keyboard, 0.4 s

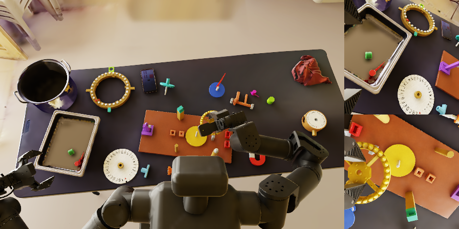R 175 1158 444, -13 95 29, -33 -31 89, 42. L -555 1110 237, 27 81 52, 41 40 -82, 108. Camera 1351, -2 92 39, 100 2 0

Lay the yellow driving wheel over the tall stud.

R> a45 f26 s6 k4 q24 l9 x42
